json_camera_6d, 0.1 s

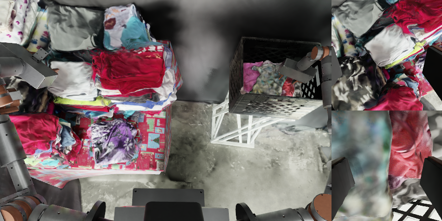R 632 -164 1247, 7 24 97, 90 41 -17, 60. L -396 -151 783, 0 -22 97, 77 62 15, 72. Camera 1268, 0 -36 -93
{"right": {"position": [0.632, -0.164, 1.247], "rotation": [0.433, -0.881, 0.190, 0.899, 0.405, -0.169], "gripper": 0.060}, "left": {"position": [-0.396, -0.151, 0.783], "rotation": [0.640, -0.750, -0.170, 0.769, 0.623, 0.147], "gripper": 0.072}}

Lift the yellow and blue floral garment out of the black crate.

{"right": {"position": [0.632, -0.163, 1.250], "rotation": [0.433, -0.881, 0.192, 0.899, 0.405, -0.169], "gripper": 0.060}, "left": {"position": [-0.396, -0.151, 0.783], "rotation": [0.640, -0.749, -0.170, 0.768, 0.623, 0.146], "gripper": 0.072}}
